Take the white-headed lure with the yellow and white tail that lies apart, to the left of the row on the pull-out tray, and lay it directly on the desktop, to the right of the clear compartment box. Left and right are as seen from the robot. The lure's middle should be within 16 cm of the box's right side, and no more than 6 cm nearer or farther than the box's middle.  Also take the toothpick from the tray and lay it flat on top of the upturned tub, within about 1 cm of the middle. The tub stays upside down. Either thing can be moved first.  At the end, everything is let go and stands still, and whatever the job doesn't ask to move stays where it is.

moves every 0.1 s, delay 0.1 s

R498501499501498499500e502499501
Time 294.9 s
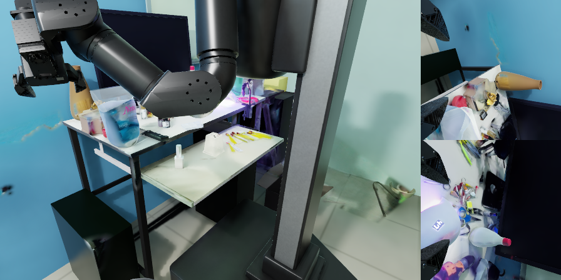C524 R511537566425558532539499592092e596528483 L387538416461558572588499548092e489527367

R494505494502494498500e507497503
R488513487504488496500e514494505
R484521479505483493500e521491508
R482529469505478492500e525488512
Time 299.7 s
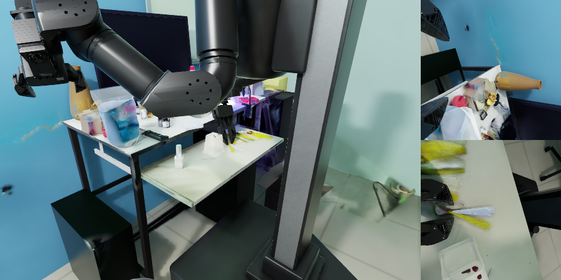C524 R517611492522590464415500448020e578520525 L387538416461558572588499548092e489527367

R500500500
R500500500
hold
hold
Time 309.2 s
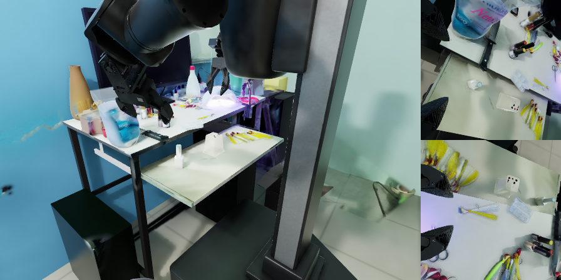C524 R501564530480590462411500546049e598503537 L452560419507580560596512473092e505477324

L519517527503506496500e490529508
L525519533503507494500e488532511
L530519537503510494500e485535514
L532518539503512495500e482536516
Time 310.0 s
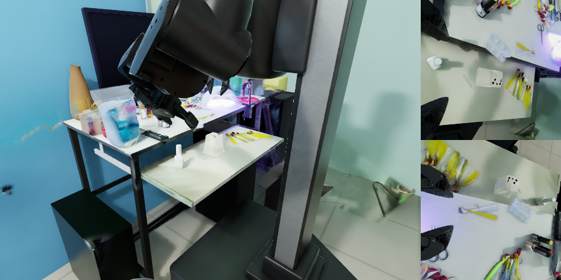C524 R501564530480590462411500546049e598503537 L475575445533575557585502448092e493501335

L531513523498516500500e477522521
L527512517498514501500e478517519
L522511512498512502500e481513516
L517510508497511502500e484510514
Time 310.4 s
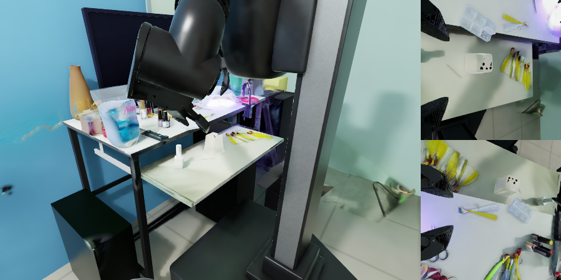C524 R501564530480590462411500546049e598503537 L487580453544577547572501431092e484510343

L512507505498508501500e487507511
L506504503499505501500e492503506
L502503500e497501502
hold
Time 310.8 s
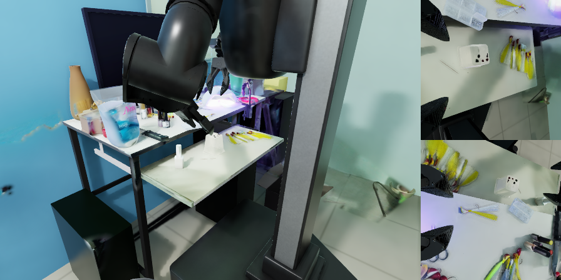C524 R501564530480590462411500546049e598503537 L491583455547579540565500424092e480512347

hold
hold
hold
L500507501500503502479
L501514503499506503479
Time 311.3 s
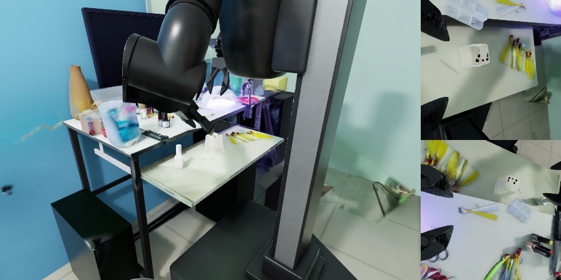C524 R501564530480590462411500546049e598503537 L491583455546579540565500424091e479513348

L502517503498510503462
L502516504498512503471
L501516505499513504462
L502517505499513504473
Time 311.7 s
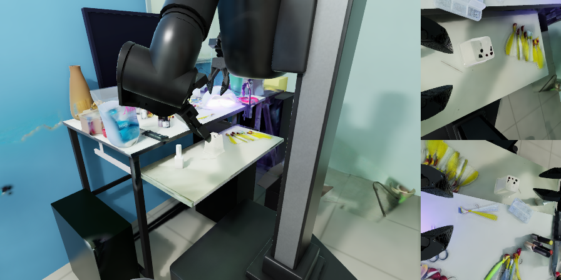C524 R501564530480590462411500546049e598503537 L491590455548583530552501415051e475516353

L502518505498513505471
L502519505498514505482
L503521506498517505489
L502522505497517505500
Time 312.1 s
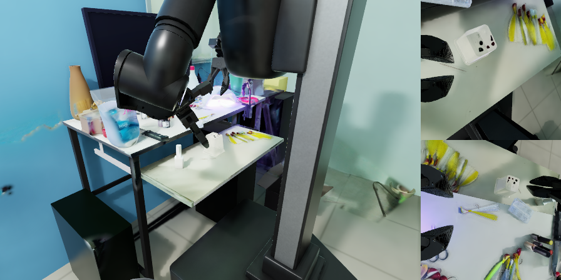C524 R501564530480590462411500546049e598503537 L492598457546587518533502406019e471520361

L502514505499510503500
L502511504499508503500
L501513502499509503500
L502512503499508502500
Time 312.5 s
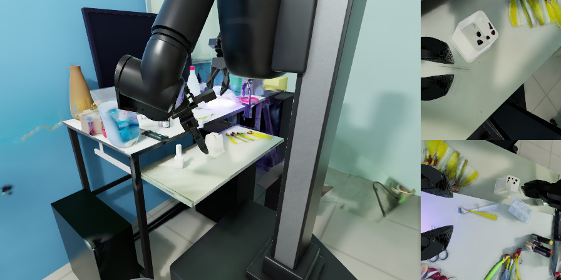C524 R501564530480590462411500546049e598503537 L492604458544590508517501401017e468522369

L501510501499506502500
L502505501500504501500
L502504501
L501505501
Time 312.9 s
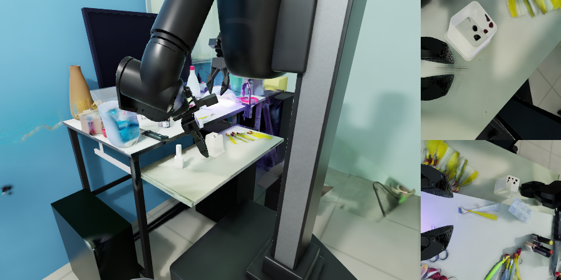C524 R501564530480590462411500546049e598503537 L493608458542591504510500400017e467523372

L501505502
L501505502
L501504502
L502504501
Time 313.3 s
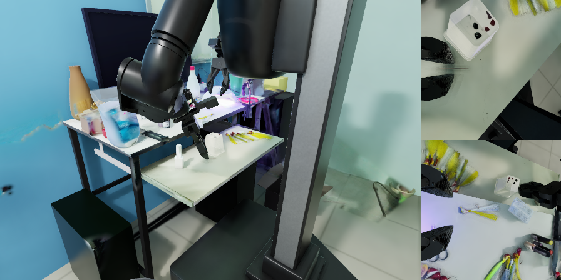C524 R501564530480590462411500546049e598503537 L493610458542591504509500400017e467524373

L501503501
L501501501
hold
hold
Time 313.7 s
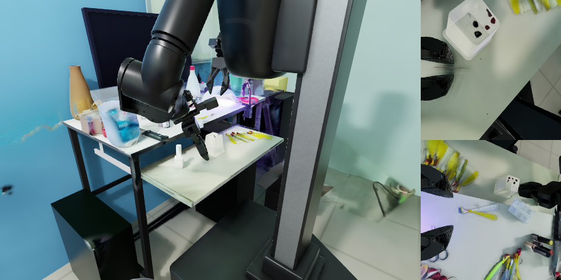C524 R501564530480590462411500546049e598503537 L493611458542591504509500400017e467524373

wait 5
L500501501
hold
L500501500500500500483
L500501499500500500483
L500501499499500500490
hold
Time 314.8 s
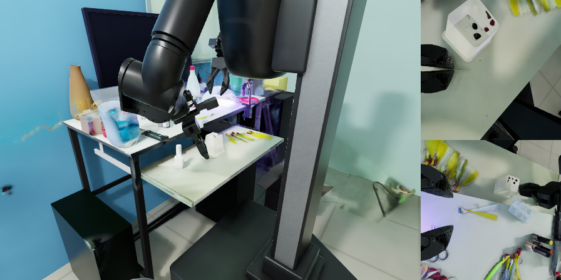C524 R501564530480590462411500546049e598503537 L493611459542591505509501400001e467524374

hold
hold
L500493498
L500485498
L500472500
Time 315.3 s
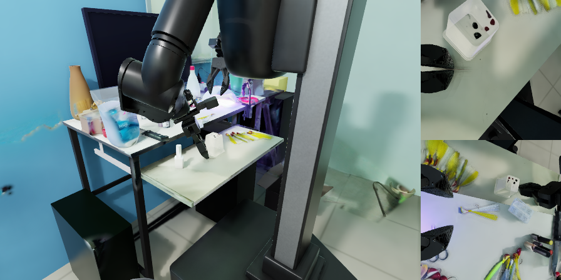C524 R501564530480590462411500546049e598503537 L493610458542591503509499400001e467524373

L499464500
L500456501
L500450502
L505465517
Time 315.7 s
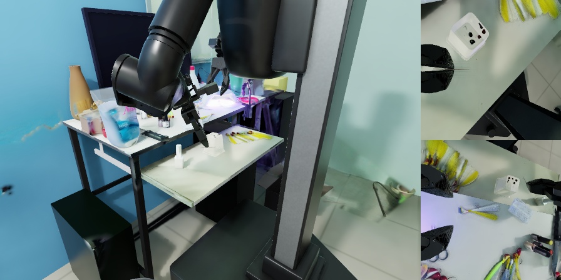C524 R501564530480590462411500546049e598503537 L493595457542591503509499400001e466522371

L508482530
L509491527e495506523
L507495523e491502521
L505498521
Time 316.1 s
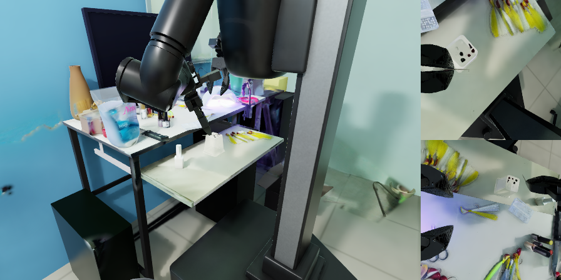C524 R501564530480590462411500546049e598503537 L496588466542591503510499400001e466524377

L506498520
L504498513
L503500510
L503503509e491498509
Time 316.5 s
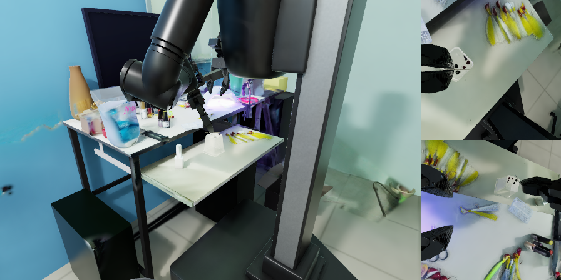C524 R501564530480590462411500546049e598503537 L498588472542591504509500400001e465525383

L503503509e489497509
L500502506
L501501504
L502501503
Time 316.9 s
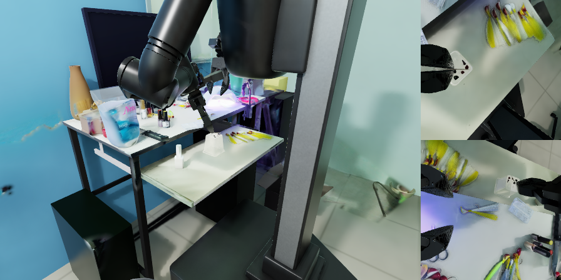C524 R501564530480590462411500546049e598503537 L498590474542591503509499400001e463525386

L501503502
L500503502e493497502
L501503502e492496502
L499502501
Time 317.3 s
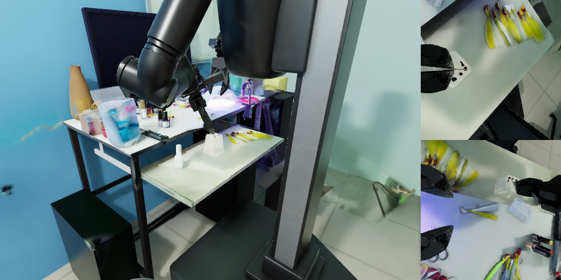C524 R501564530480590462411500546049e598503537 L499591475542591504509500400001e462525387

hold
hold
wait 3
L500499500501500500514
L500499500501500500512
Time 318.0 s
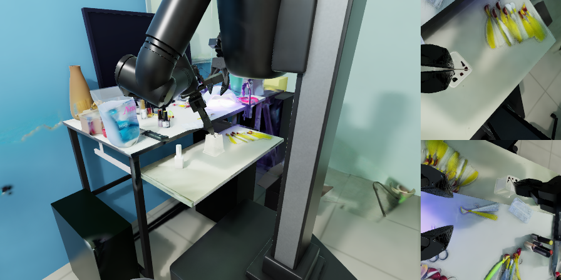C524 R501564530480590462411500546049e598503537 L499592475542591504509500400001e461524387

L500499500500500500509
hold
hold
hold
